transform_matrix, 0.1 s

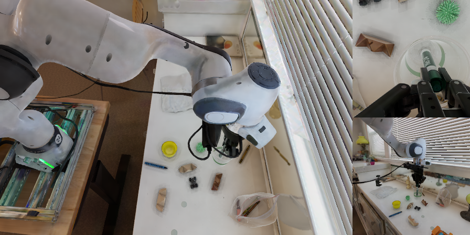R 656 -3 117, -2 3 -100, -3 100 3, 18. Camera 519 -329 764, -5 55 -83, 100 8 0
matrix: -0.999 -0.032 -0.024 0.656 -0.033 0.999 0.030 -0.003 0.023 0.031 -0.999 0.117; gripper: 0.018

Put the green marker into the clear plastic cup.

matrix: -1.000 -0.025 -0.002 0.657 -0.025 1.000 0.004 -0.005 0.002 0.004 -1.000 0.105; gripper: 0.000
